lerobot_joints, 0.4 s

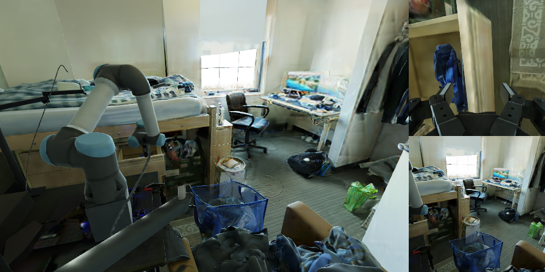R joints -124 -34 109 -184 -78 65, 627 -198 769, 38 -1 -92, -92 11 -38, 68. Camera -711 -129 1434, 85 -35 -39, -38 -93 0
{"j1.pos": -123.8, "j2.pos": -34.3, "j3.pos": 108.7, "j4.pos": -183.9, "j5.pos": -78.1, "j6.pos": 64.5, "grip.pos": 80}

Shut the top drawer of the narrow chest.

{"j1.pos": -126.2, "j2.pos": -31.4, "j3.pos": 110.1, "j4.pos": -188.7, "j5.pos": -76.7, "j6.pos": 60.3, "grip.pos": 80}
